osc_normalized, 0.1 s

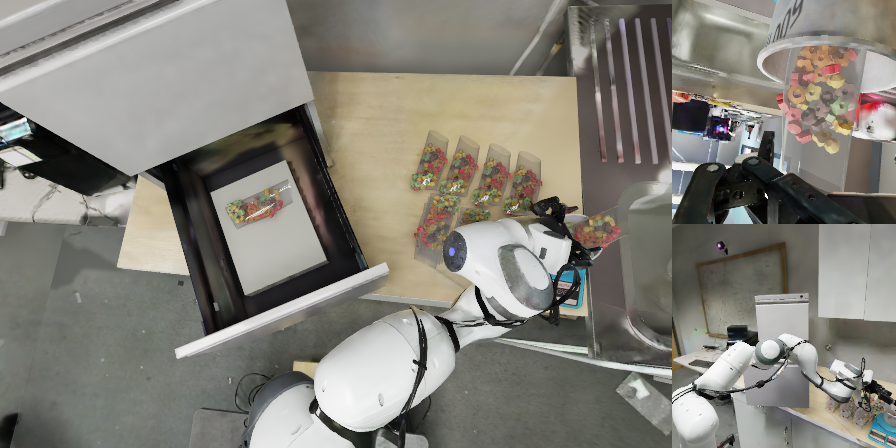R 625 -627 164, 22 -86 -45, 95 29 -10, 88. Camera 438 -208 952, 24 12 -96, 3 -99 -11

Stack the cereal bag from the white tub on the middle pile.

[-0.006, 0.020, 0.028, -0.088, 0.091, 0.039, -1.00]
